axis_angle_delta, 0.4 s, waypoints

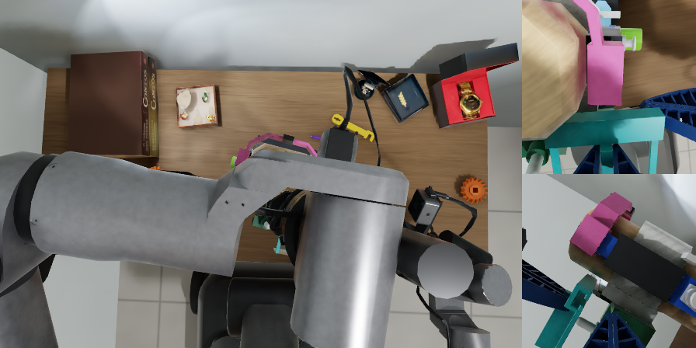R 266 -87 276, 43 86 26, 55 -2 -84, 0. L 261 -48 324, 5 1 -100, -20 -98 -2, 8. Camera 292 5 858, 6 4 -100, 1 -100 -4

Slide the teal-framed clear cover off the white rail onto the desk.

right position: 0.0 0.0 0.0; rotation: 0.08 0.92 -0.39 0.1
left position: 0.0 0.3 0.0; rotation: 0.98 0.18 -0.11 0.8; gripper: 0.0
